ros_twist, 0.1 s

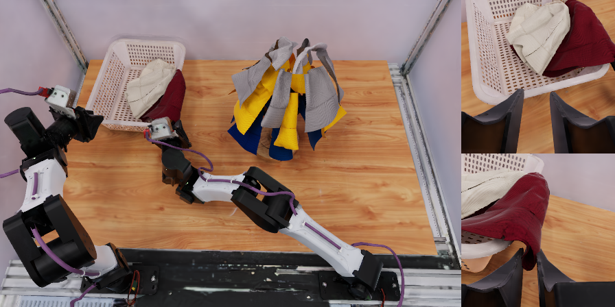R 433 193 102, 99 12 12, 8 -96 26, 14. L 385 393 203, 91 -36 -21, -37 -93 1, 29. Camera -161 -6 962, 50 3 -87, 3 -100 -2

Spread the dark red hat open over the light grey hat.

right_twist: {linear: {x: 0.000, y: 0.000, z: 0.000}, angular: {x: 0.00, y: 0.00, z: 0.00}}
right_gripper: {position: 0.006}
left_twist: {linear: {x: 0.000, y: 0.000, z: 0.000}, angular: {x: 0.00, y: 0.00, z: 0.00}}
left_gripper: {position: 0.030}
